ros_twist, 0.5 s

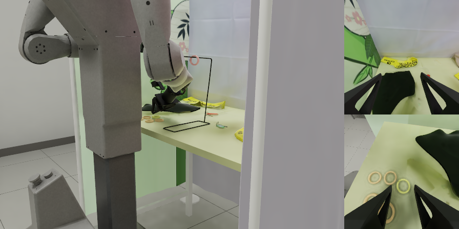R 297 135 36, -13 69 -71, 98 18 0, 51. L 442 242 273, 92 -2 -39, 0 -100 4, 89. Camera -518 -1061 338, 59 78 -22, 80 -60 -1

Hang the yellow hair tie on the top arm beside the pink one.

right_twist: {linear: {x: 0.002, y: 0.004, z: -0.014}, angular: {x: 0.00, y: 0.00, z: 0.00}}
right_gripper: {position: 0.050}
left_twist: {linear: {x: 0.000, y: 0.000, z: 0.000}, angular: {x: 0.00, y: 0.00, z: 0.00}}
left_gripper: {position: 0.089}
